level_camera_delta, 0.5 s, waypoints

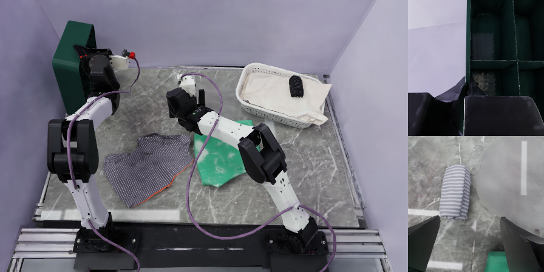R -41 876 639, -4 51 86, 100 -4 7, 83. L -396 658 708, -49 -5 87, -17 99 -3, 3. Camera 964, 2 87 50, 100 -3 0

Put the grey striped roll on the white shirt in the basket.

R476489501508503504501 L500500500500501501497
